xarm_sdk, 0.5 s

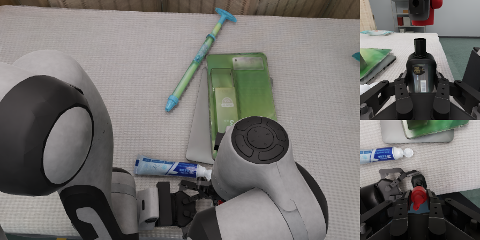R 263 -56 149, 0 0 -100, -10 -99 0, 27. L 263 -47 37, 16 -95 -25, -99 -17 0, 45. Camera 103 26 840, 44 4 -90, 9 -100 0
right.set_servo_cartesian([262.7, -56.0, 148.6, -179.8, 0.1, -5.9])
right.set_gripper_position(273)
left.set_servo_cartesian([263.0, -47.1, 36.7, -179.7, -75.2, -80.6])
left.set_gripper_position(450)

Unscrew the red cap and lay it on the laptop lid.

right.set_servo_cartesian([262.9, -55.9, 148.9, -179.9, 0.1, -5.8])
right.set_gripper_position(0)
left.set_servo_cartesian([260.9, -46.2, 34.2, -179.9, -74.6, -80.4])
left.set_gripper_position(819)
